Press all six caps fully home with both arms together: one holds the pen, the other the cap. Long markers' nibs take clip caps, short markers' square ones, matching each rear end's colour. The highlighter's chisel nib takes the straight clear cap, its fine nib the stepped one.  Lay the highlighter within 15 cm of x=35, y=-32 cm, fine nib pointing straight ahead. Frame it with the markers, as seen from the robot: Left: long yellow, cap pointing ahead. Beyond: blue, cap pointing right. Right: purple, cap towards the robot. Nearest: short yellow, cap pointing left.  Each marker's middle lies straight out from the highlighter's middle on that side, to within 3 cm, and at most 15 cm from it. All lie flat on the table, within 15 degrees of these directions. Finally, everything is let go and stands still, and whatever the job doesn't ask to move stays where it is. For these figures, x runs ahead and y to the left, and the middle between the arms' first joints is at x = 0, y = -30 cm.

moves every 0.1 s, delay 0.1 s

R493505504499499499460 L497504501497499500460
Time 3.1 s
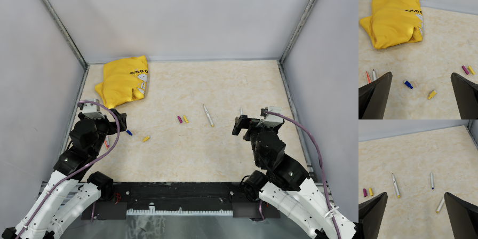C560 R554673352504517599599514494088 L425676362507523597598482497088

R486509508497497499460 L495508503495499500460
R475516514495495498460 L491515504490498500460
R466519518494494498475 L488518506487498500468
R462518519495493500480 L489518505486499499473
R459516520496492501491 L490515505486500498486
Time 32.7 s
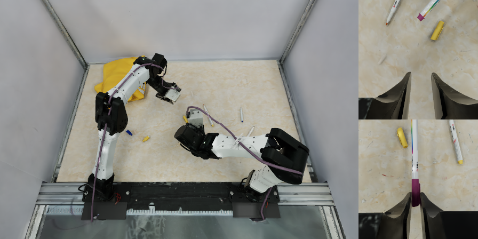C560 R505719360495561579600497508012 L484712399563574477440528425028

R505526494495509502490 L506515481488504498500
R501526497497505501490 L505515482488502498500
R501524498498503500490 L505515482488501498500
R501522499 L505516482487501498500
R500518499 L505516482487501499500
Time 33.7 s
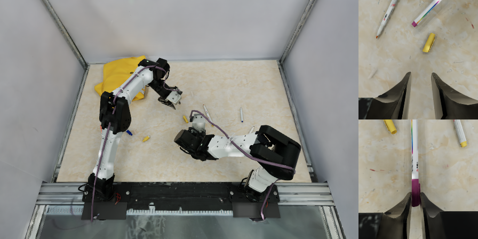C560 R506728358500565576600499501012 L486716394563570467437522425028

R501512500 L498498501
R501511500 L499498502
R502510499 L498498502
R502511499 L499498502
R503510499 L499498501
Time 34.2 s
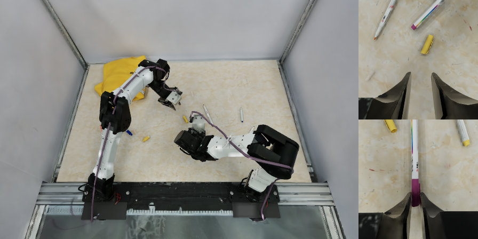C560 R506730358500565576600499500012 L486717394564569466437521425028

R502506500 L499498501
L499498501
L499497502
L500497501
L500497501
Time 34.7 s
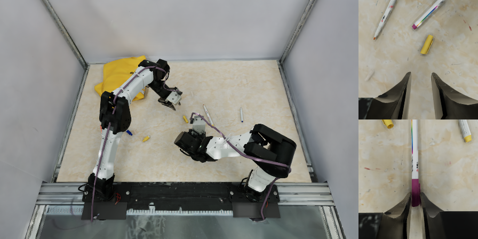C560 R506732357501566575600499499012 L486717394564569466437521425028

L500497501
L500497501
R501499500500501500514 L500497501
R501499500500501500513 L500498501
R501499500500501500511 L499497501
L500498501
L500498501
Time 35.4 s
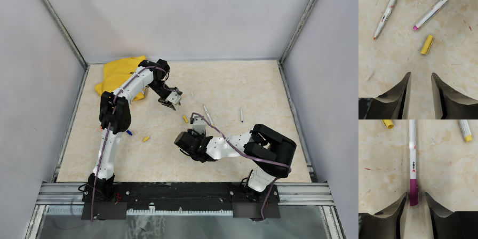C560 R506732357501566576600500499024 L486717394564569466437521425028

L500498501
hold
hold
hold
hold
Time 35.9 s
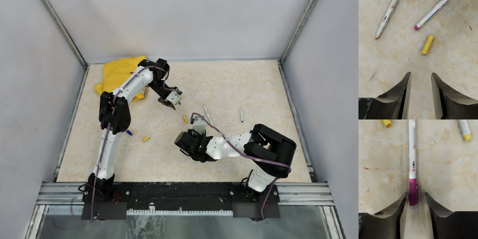C560 R507732357501566575600499499024 L486716394564569467437522425028

R499494501
R499488502
R498476502
R497464503
R498459508502499502500
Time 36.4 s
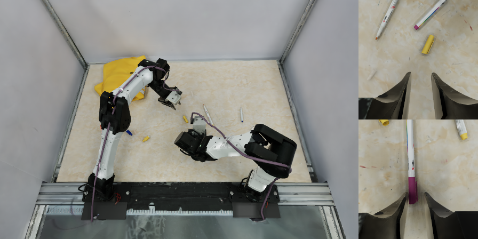C560 R507731357503567574600497499024 L486716394564570467437522425028

R502461513501497502500
R509474524498494499500
R514484534495491498500
R509490531495489498500
R503491533495485500500 L502501498
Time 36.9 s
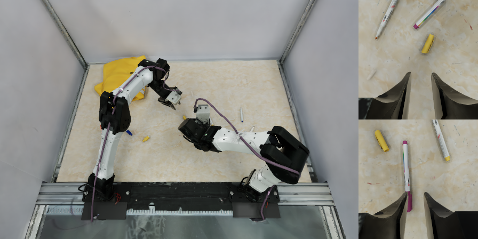C560 R512721365504567574600497497024 L486716394564570467437522425028

R497489535496482502500 L504501497500501500500
R493489533497483504500 L504501497
R496490538498484503500 L508499494501503500500
R495493539497482502500 L513500490501504500500
R494494538497482502500 L514500488500505500500
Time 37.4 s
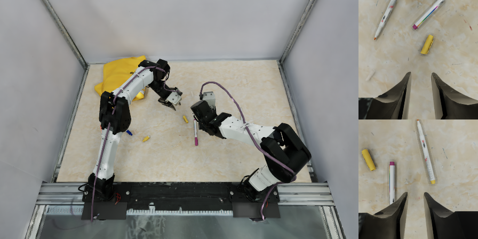C560 R518719376499573569600496506024 L486717393563570466437521426028

R497492541497483503500 L516502487500505500500
R495492536498483503500 L514502489500504500500
R494493533499483503500 L512504490500504500500
R494495526499485503500 L510505492500503500500
R493500520499486502500 L508508494
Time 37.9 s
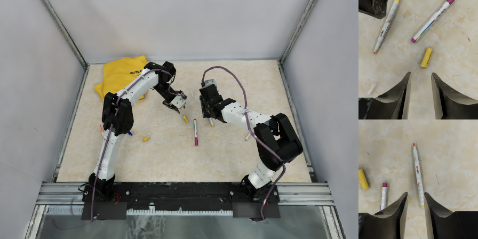C560 R522719390491576564599497517024 L491717389561570463433521429028

R493501517499488503500 L507509496
R493503514499489503500 L505510497
R493502513500491503500 L505508498501501500500
R492500512501492503500 L505505499
R490499511502493503500 L505503500
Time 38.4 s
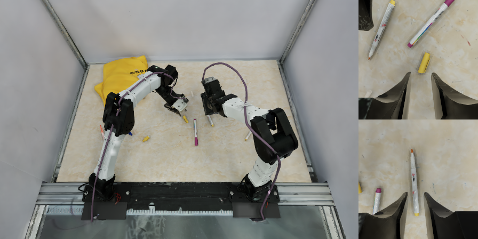C560 R523722394487579560597498523024 L492721387560570462431521430028

R490500511503493503500 L504504500
R491501510503494504500 L503506499
R491500511504495504500 L502506498
R491498510504495504500 L502504498
R491498509503495504500 L502501499
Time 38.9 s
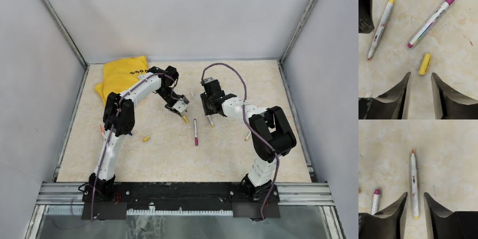C560 R523723394486579560597498525024 L493722387560570462431521431028

R492499507503495503500 L503500500
R492499507503495503500 L503500499
R492498507503496503500 L502500499
R494498506502496503500 L502500499
R496499504501497502500
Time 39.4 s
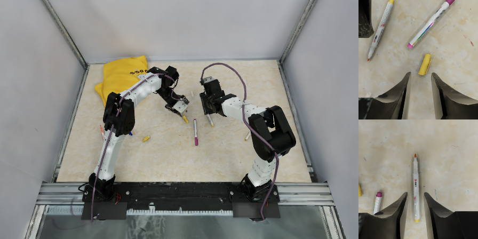C560 R521723396484578561596499527024 L493723387560570462431522431028

R498499502
R498499501
hold
hold
hold
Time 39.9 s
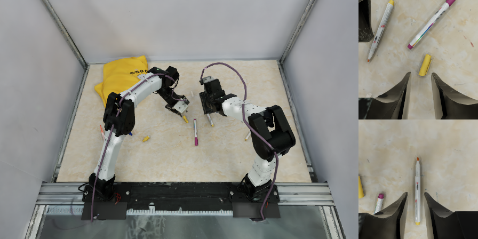C560 R521723397481577561596500530024 L493723387560570462431522431028

R501507500 L502506500
R502514501 L504513500
R502519501 L504519500
R503522499 L503521499
R504520497 L502521500
R504516498 L501520500
R503513498 L501519500
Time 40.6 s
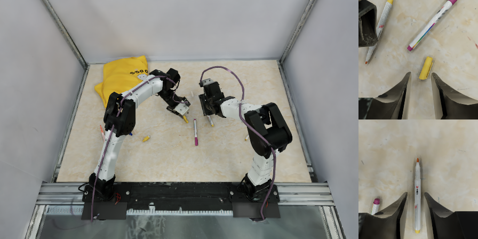C560 R520728397481577561596500530024 L495726387561570463431523431028

R503513498 L500520499
R503514497 L500521499
R503515496 L499522498
R504512496 L499521498497501501500
R504509496 L499520497497501501500
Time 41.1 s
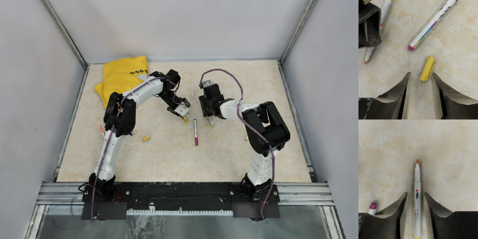C560 R520731398481577561596500530024 L495728388561570464432525431028

R504506496 L499518497497501501500
R503506496 L499518497497501501500
R503506495 L498518496496501502500
R503506496 L498519496496501502500
R502503497 L498517496496501502500
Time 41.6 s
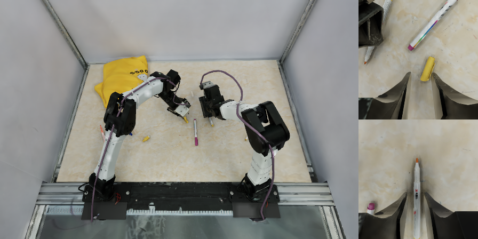C560 R521733397481577561596500530024 L495729388561570464432524431028

R502502499 L499512497
L499504499
L500502499
L500502499
hold
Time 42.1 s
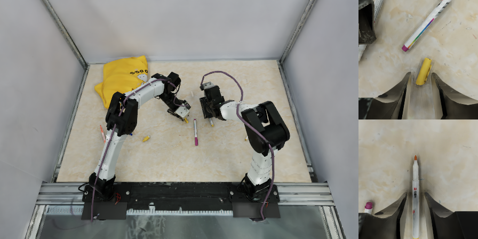C560 R521733397481577561596500529024 L495732387560570462431522431028

L500502499
hold
hold
hold
hold
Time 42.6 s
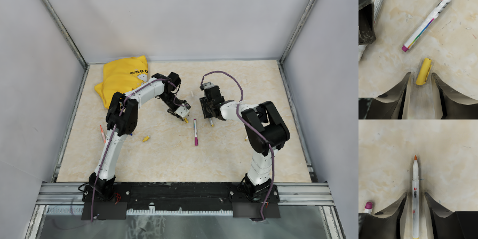C560 R521733397481577561596500529024 L495732387560570462431522431028

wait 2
R500500500500500500475 L499501499500500500471
R500500500500500500475 L500501499500500500471
R500500500500500500486 L500500500501500499483
R499500500500500500491 L499501500501499500486
R500500500500500500491 L499501501501499500486
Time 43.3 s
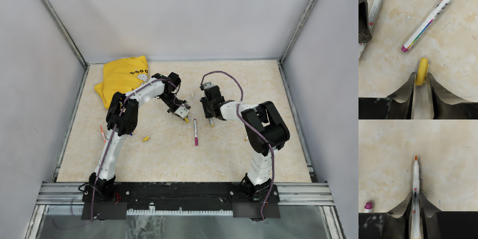C560 R521733397481577561596500529009 L495732387560570461431522431014

R500500500500500500491 L499501501501499500486
L498501501
L498501501
R500494500 L498495501
R500488500 L498490500
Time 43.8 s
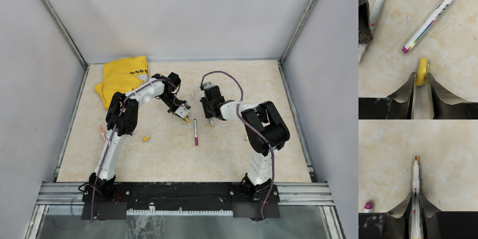C560 R521733397481577561596500529009 L495732387561569461431522431014

R500475500 L498477500
R500462499 L497464500
R502451497499499501491 L500452503503499500490
R503440498501497504491 L505442508506499497490
R510437493499493508491 L513439514511499493490
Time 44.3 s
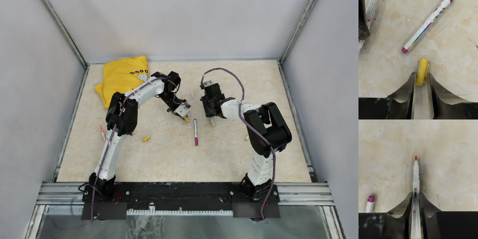C560 R522729396482579558595500530009 L495729387560569460431521431014

R517440486496489511491 L518438517514498490490
R522444478493485514491 L524434521518498487490
R521445473492482516491 L529426527523497484490
R509458476494484513491 L525429526521497485490
R506456473494481514491 L526426527522497483490
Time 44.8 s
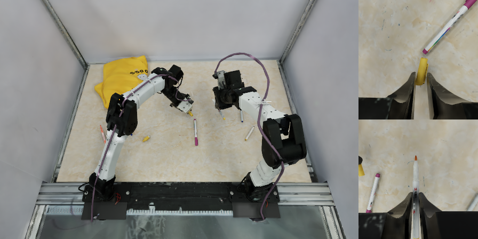C560 R532711393467578552592514536009 L501721391564569467432531433014

R507453469493479515491 L526425529523497483490
R505458474494482513491 L521434524519498485490
R509456475495484513491 L524430524521498484490
R505459470494483514491 L525424525522498483490
R500466473495485512491 L521429521520498484490
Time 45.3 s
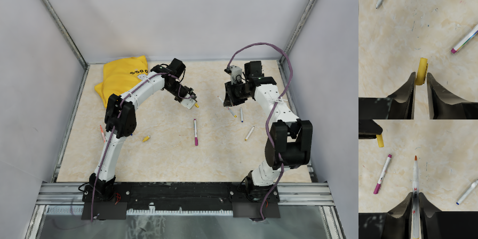C560 R538701387449576540583529548009 L507713397572566478437547438014

R497471482496488510491 L522427520520498484490
R490480487496490508491 L520427518519498485490
R488483491496491507491 L519429516518498485490
R488486495497494506491 L519434510516500487490
R488487497498495505491 L518437505514500488490
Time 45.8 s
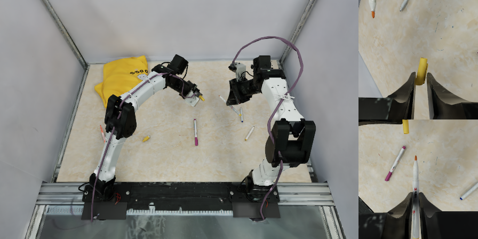C560 R540694384440573532575537555009 L514707401577562485442559444014

R488488498499496504491 L516439502513501490490
R489488499499497504491 L514442501512501490490
R489489498499497504491 L511443502511500491490
R489489497499497504491 L509446501510500491490
R489489496499497504491 L509447500510500491490
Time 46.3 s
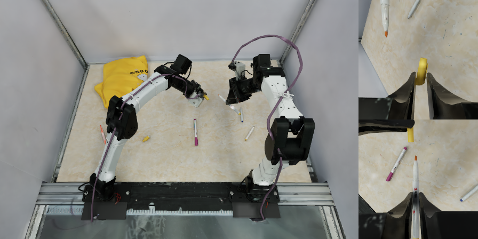C560 R539694385439573531574538555009 L518704400579560485442563448014

R489488496500497504491 L510447500510500491490
R489488496500497504491 L508448501509500492490
R490489496500497503491 L505448502509499492490
R494493497 L503449504509499492490
R497497497 L502450505509499492490
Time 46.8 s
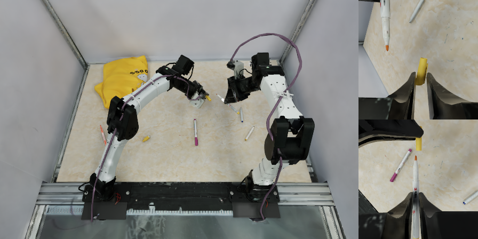C560 R537691385437571530572540557009 L520703398579559484442564449014

R500500498 L502450505509499492490
L502450505509499492490
L502451505508498493490
L502458504507499493490
L501473503505499496490
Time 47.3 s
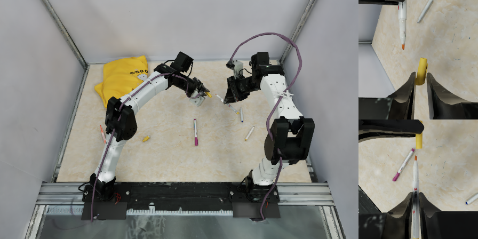C560 R536691384436571529571541557009 L521695399581557488445568452014

L500494501
L500509501
L500515501497500502490
L500515500497500502490
L500514500497500502490
L500514500497500502490
L500514500497500502490
L500513500
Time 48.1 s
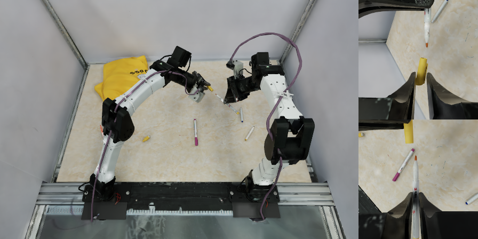C560 R536691384436571529571541557009 L521688399584554491448573455014

L500510500
L499505499
hold
hold
hold
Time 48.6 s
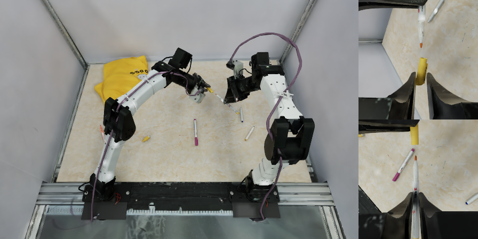C560 R536691384436571529571541557009 L521691400583555490447571453014

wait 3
L502498498
L505497498500501500490
L506497498
L508496497
L510496495501502499490
L509496496
L507496498
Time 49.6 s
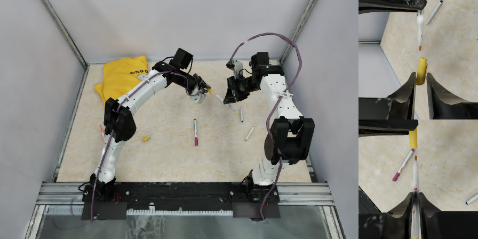C560 R536691384436571529571541557009 L522691398582555488446570453014

L505496501
L505496502
L505496502
L505496502
L504497501
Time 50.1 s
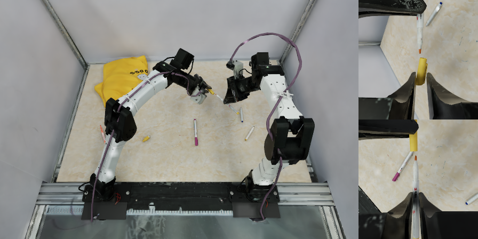C560 R536691384436571529571541557009 L522691398582555488446570453014

L503498500
L502499499
hold
hold
hold
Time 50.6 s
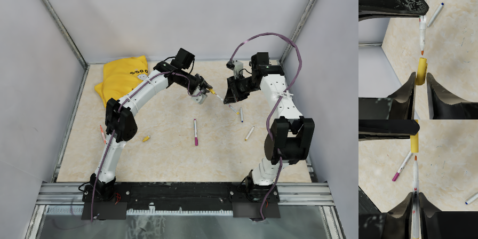C560 R536691384436571529571541557009 L523690398583555488446571454014

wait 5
L502499499
L504499496501501500490
L504499496
L505500494
L505500494500502500490
L503500495
L502500497
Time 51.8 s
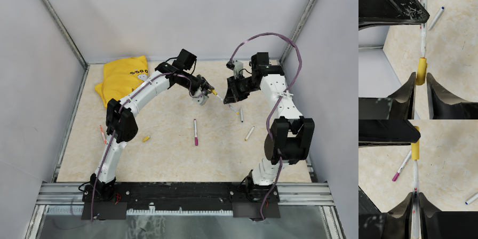C560 R536691384436571529571541557009 L525690396583555487446571455014

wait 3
L503501496
L505502492498502499490
L508502490
L509502488
R500499501 L510502487
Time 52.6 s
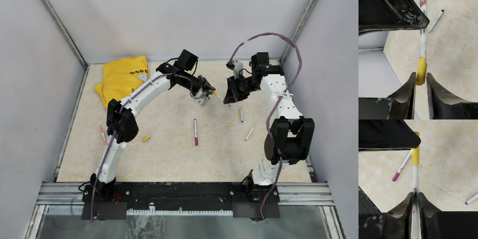C560 R536691384436571529571541557009 L526690395583555486446571455014

L511502485
L507500489
R496497502501499502491 L506498487498502499490
R494495504502499504491 L506496484498503499490
R494495504502499504491 L506496484498503499490
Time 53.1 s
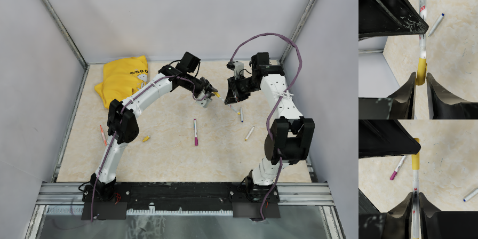C560 R538692384438573529573539556009 L529691394583554486446571455014

R493494505503498504491 L507496481498504499490
R493493507504498504491 L508495479497504498490
R492492508505498504491 L509495477497505498490
R492492508505498504491 L509495477497505498490
R492492507505498505491 L508495477497505498490
R492492507505498505491 L508495477497505498490
R491492507505498505491 L508495477497505498490
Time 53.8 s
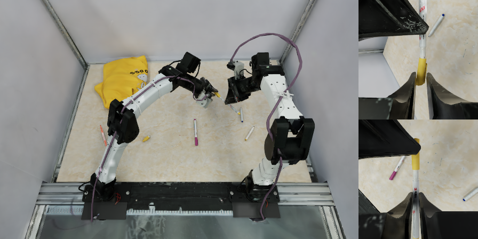C560 R538692384439573529573539556009 L529692394583554486446571455014

R491491508505498505491 L508494477497505499490
R491491507505498504491 L507493477497505499490
R492491507505498504491 L507493477497505499490
R492492507505498504491 L507494478497505499490
R493493507505498503491 L508495479497505499490
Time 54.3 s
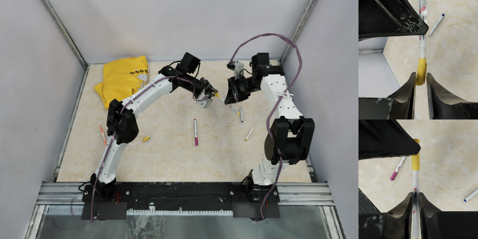C560 R537692384438572529573540555009 L529691393583554486446571455013

R495493508505498502491 L509496480497505498490
R495493508505498502491 L509496480497505498490
R495493508505498502491 L509495480497506498490
R495494508505498502491 L509496480497506499490
R495494508505498502491 L509496480497506499490
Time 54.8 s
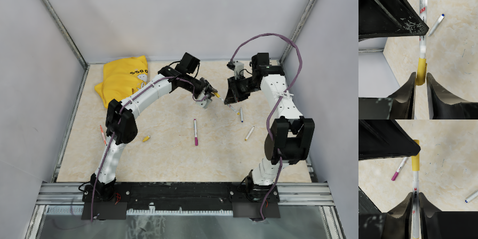C560 R537692384437572529572541556009 L528691393583553486447571455013

R495494508505498502491 L509496480497506499490
R495494508505498502491 L509496481497506499490
R495494508505498502491 L509496481497506499490
R495494508505498502491 L509496481497506499490
R495494508505498502491 L509496481497506499490
R495494508505498502491 L509496481497506499490
R500500500500500500491 L500500500500500500490
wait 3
L500501499497499497490
L500501499494497495490
L500502499491496493490
L500502499488496492490
L500502499489498493490
R501501499 L498502503493497496490
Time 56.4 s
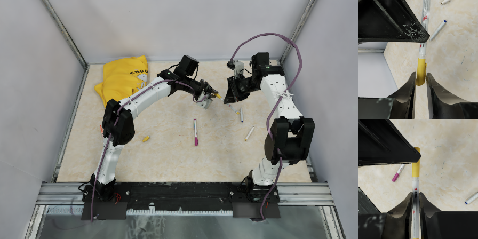C560 R537691385436571530572541556009 L529691391587548486453572449013

R501501499 L497502503495499498490
L497502503496499498490
L497501503496499499490
L497501503496499499490
L497501503497500499490
